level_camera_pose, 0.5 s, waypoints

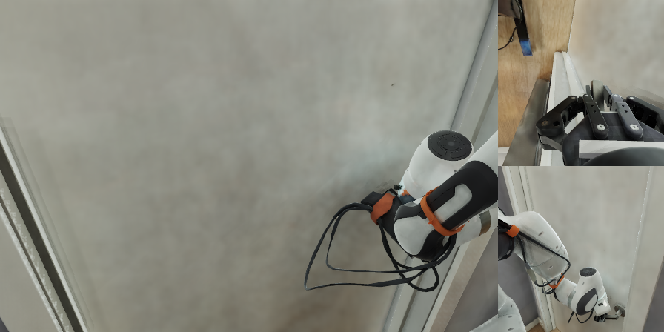R 336 850 735, 2 96 29, -59 -22 78, 28. Camera 1743, 0 67 75, 100 0 0
R584713434502596529441478578028

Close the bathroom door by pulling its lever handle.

R589717424505597525446482582000
